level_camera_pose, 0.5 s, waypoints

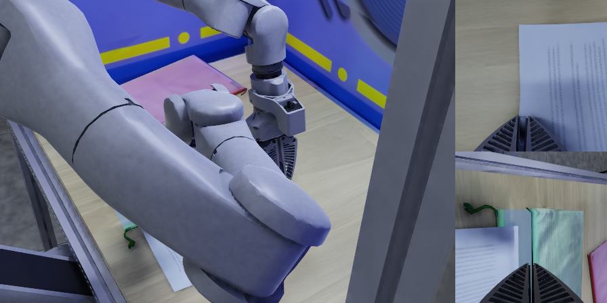R -129 698 809, -26 81 52, -36 -59 72, 2. L 110 761 881, 14 97 -17, -90 6 -43, 8. Camera 788, 0 61 79, 100 0 0
R468675452474581552464441572002 L528690470514597483410506457008

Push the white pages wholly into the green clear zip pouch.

R468675452474581552464441572000 L526691470515597480410505457024
